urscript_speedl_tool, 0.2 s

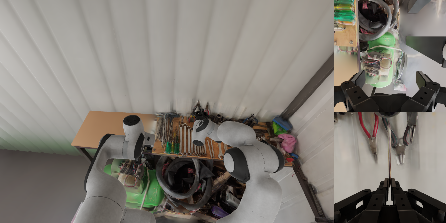R 276 899 803, 24 13 96, -97 -3 25, 5. L -143 842 403, 1 100 0, -6 0 -100, 85. Camera 1146, 1 75 66, 100 -1 0

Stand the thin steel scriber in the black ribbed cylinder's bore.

speedl(in_tool([0.014, 0.007, 0.036, -0.01, 0.01, 0.01]), a=5) # right
rq_move(255) # right
speedl(in_tool([0.000, 0.000, 0.000, 0.00, 0.00, 0.00]), a=5) # left
rq_move(0) # left
